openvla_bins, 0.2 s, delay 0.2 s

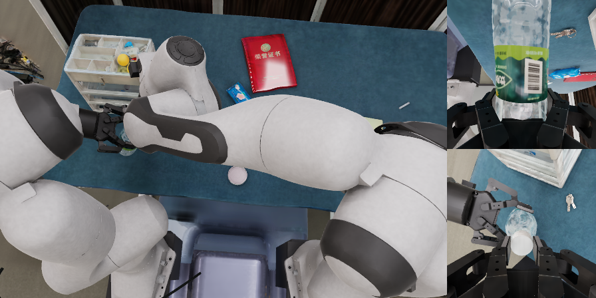R -204 -76 900, -42 29 86, 86 -18 48, 28. L -253 -43 1000, 86 18 48, 1 -94 34, 58. Camera 1077, 0 -34 -94

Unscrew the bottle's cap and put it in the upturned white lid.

128 128 128 148 114 88 0 128 128 128 128 128 128 57
